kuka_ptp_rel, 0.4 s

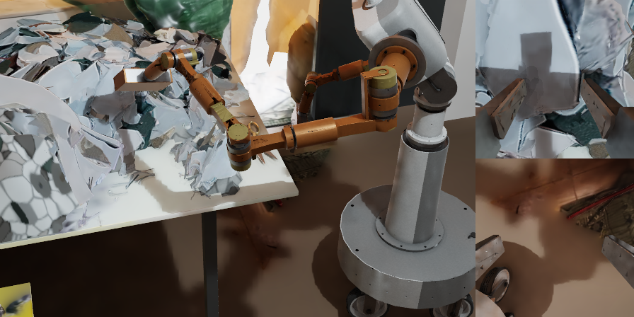R joints 115 -88 -69 -79 13 52 -8, 450 -435 -444, 22 1 -98, 2 -100 0, 84. L joints -34 59 -21 -70 -69 57 9, 991 144 172, 52 -50 -70, -83 -48 -27, 46. Base. Camera 560 2224 1528, 3 -79 -61, -100 -4 0

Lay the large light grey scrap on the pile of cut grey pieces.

L: PTP_REL {A1 0.10, A2 0.33, A3 0.12, A4 0.57, A5 0.00, A6 -0.34, A7 0.21}
L: GRIP(44.8)
